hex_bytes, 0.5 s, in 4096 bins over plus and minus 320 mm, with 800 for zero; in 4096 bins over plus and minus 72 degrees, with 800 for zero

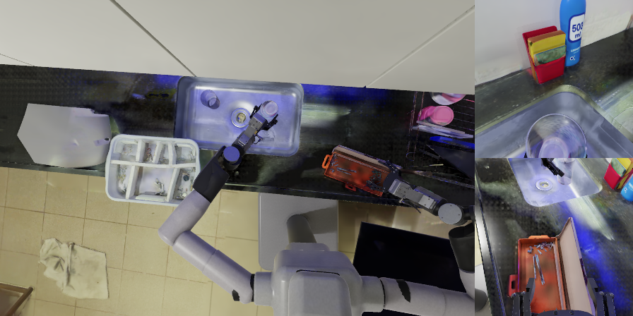R 339 1153 -77, -63 66 41, 47 -10 88, 70. L -38 1271 153, 49 54 69, 80 5 -60, 65. Camera 1442, -12 99 -2, 99 12 0

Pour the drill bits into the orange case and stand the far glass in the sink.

8948B69058227A97E90026568089668237F67A0AB9
